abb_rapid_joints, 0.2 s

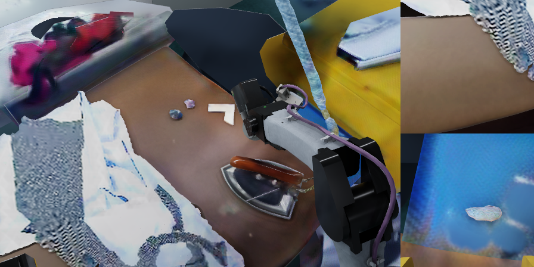R joints 0 129 97 -34 38 55, 507 -334 56, 32 -61 -72, -89 -45 -1, 55. L joints 14 77 98 -84 7 12, 272 277 306, 47 -1 -88, 0 -100 1, 93. Camera 76 50 805, 53 -21 -82, -36 -93 0
T_ROB_R: MoveAbsJ [-0.4,129.0,96.9,-34.0,37.8,54.5], vmax, fine, tool0;
T_ROB_R: g_MoveTo 55.1;
T_ROB_L: MoveAbsJ [13.8,77.0,98.3,-84.2,6.9,12.0], vmax, fine, tool0;
T_ROB_L: g_MoveTo 93.0;

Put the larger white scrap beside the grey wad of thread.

T_ROB_R: MoveAbsJ [-0.8,128.8,96.1,-33.7,40.2,55.3], vmax, fine, tool0;
T_ROB_R: g_MoveTo 56.3;
